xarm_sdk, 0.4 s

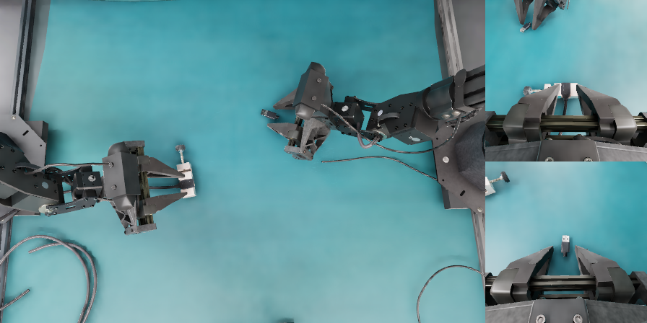R 97 -70 14, 26 76 -60, 95 -32 1, 35. L -42 112 52, 14 -81 -57, -99 -16 -1, 27. Camera -127 -3 673, 20 0 -98, -2 -100 0
right.set_servo_cartesian([97.3, -69.5, 14.2, 179.5, -53.4, 71.5])
right.set_gripper_position(469)
left.set_servo_cartesian([-42.1, 112.3, 51.7, -179.4, -54.9, -81.1])
left.set_gripper_position(362)

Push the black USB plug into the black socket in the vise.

right.set_servo_cartesian([96.0, -70.1, 11.8, 180.0, -53.2, 71.0])
right.set_gripper_position(467)
left.set_servo_cartesian([-38.8, 112.2, 50.7, -179.5, -54.9, -80.6])
left.set_gripper_position(352)
